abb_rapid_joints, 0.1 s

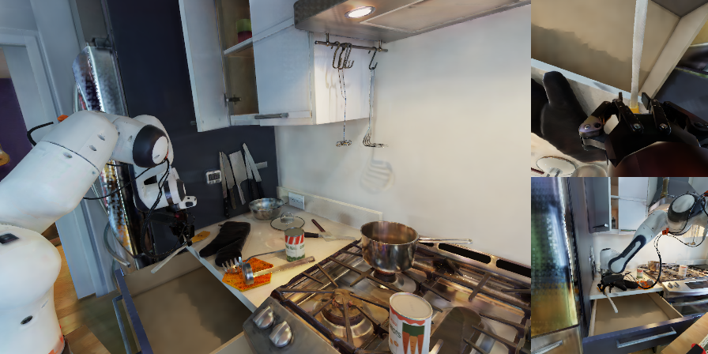R joints 12 47 26 -95 -36 140 51, 570 392 23, 9 -2 -100, -10 99 -3, 47. Camera -8 -572 552, 75 62 -24, 62 -78 -8
MoveAbsJ [12.4,47.5,25.9,-94.9,-36.0,140.1,50.8], vmax, fine, tool0;
g_MoveTo 47.3;

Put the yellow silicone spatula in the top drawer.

MoveAbsJ [12.3,49.8,26.4,-92.6,-35.6,140.4,49.0], vmax, fine, tool0;
g_MoveTo 47.0;
